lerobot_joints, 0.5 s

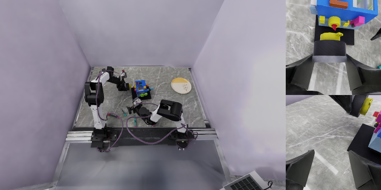R joints 68 117 39 72 28 3, 248 100 73, 76 64 -9, 64 -77 0, 81. L joints -4 120 94 -52 57 65, 412 151 103, 4 -84 -53, -97 -16 18, 70. Camera -196 22 937, 53 -3 -85, -2 -100 2
{"right_j1.pos": 67.6, "right_j2.pos": 117.4, "right_j3.pos": 38.8, "right_j4.pos": 72.4, "right_j5.pos": 27.8, "right_j6.pos": 2.8, "right_grip.pos": 94, "left_j1.pos": -4.4, "left_j2.pos": 120.3, "left_j3.pos": 93.9, "left_j4.pos": -52.4, "left_j5.pos": 57.2, "left_j6.pos": 64.6, "left_grip.pos": 81}

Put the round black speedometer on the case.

{"right_j1.pos": 67.6, "right_j2.pos": 117.4, "right_j3.pos": 39.0, "right_j4.pos": 72.4, "right_j5.pos": 27.8, "right_j6.pos": 2.8, "right_grip.pos": 94, "left_j1.pos": -4.8, "left_j2.pos": 122.7, "left_j3.pos": 94.5, "left_j4.pos": -54.4, "left_j5.pos": 60.6, "left_j6.pos": 64.4, "left_grip.pos": 34}
